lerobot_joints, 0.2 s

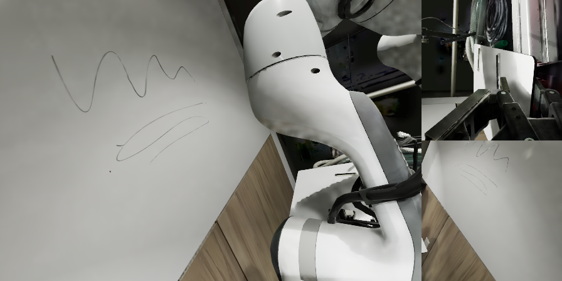R joints 41 48 13 -112 -32 84 81, 261 172 51, -17 -95 -28, -7 29 -95, 30. Camera 225 594 462, 60 -78 -18, -76 -49 -43
{"j1.pos": 41.1, "j2.pos": 48.1, "j3.pos": 13.2, "j4.pos": -112.3, "j5.pos": -32.2, "j6.pos": 83.7, "j7.pos": 80.8, "grip.pos": 34}

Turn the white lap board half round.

{"j1.pos": 41.1, "j2.pos": 48.5, "j3.pos": 13.0, "j4.pos": -112.3, "j5.pos": -32.5, "j6.pos": 84.9, "j7.pos": 82.1, "grip.pos": 34}
